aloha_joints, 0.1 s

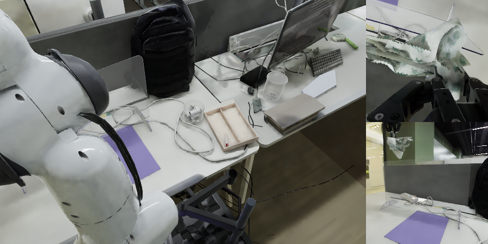R joints 9 5 11 -81 -1 99 2, 595 215 579, 19 7 -98, -31 95 1, 26. Camera -211 -25 981, 58 -33 -75, -50 -87 0
[0.160, 0.087, 0.193, -1.420, -0.009, 1.723, 0.029, 0.30]

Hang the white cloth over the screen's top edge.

[0.156, -0.067, 0.191, -1.716, 0.021, 1.906, 0.023, 0.00]
